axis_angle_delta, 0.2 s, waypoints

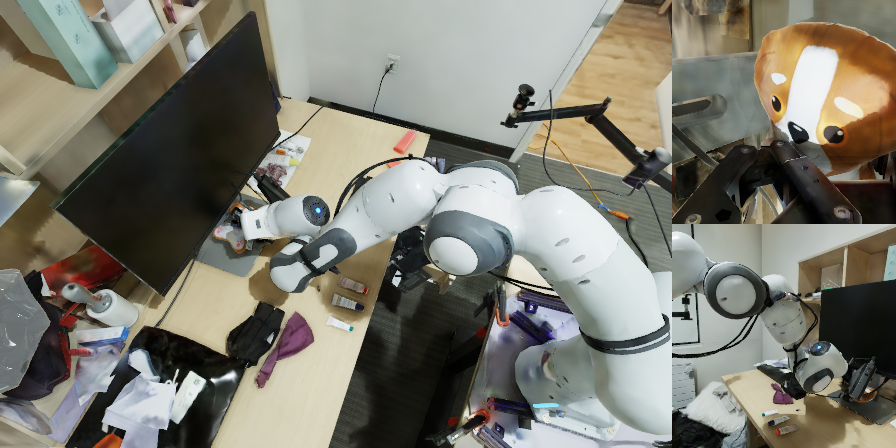R 840 10 44, 72 10 -69, -68 -9 -73, 54. Camera 365 322 921, 24 -45 -86, -88 -47 0

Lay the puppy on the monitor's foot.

position: -0.1 0.1 0.1; rotation: 1.00 0.01 0.02 0.1; gripper: 7.6
